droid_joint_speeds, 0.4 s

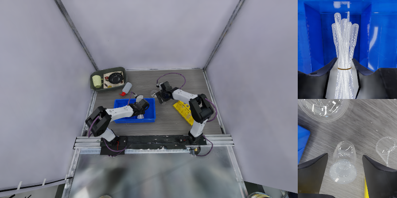R joints 30 104 66 -24 0 0, 347 -106 51, 42 24 -88, 50 -87 0, 70. L joints -49 90 46 -20 -26 -43, 250 99 41, 59 -1 -81, 1 -100 2, 24. Camera -165 6 966, 50 2 -87, -1 -100 -3

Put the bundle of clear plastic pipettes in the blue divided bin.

[0.00, 0.01, 0.00, 0.01, 0.01, -0.01, 0.19, -0.01, 0.01, 0.02, -0.01, 0.00, 0.00, 1.00]
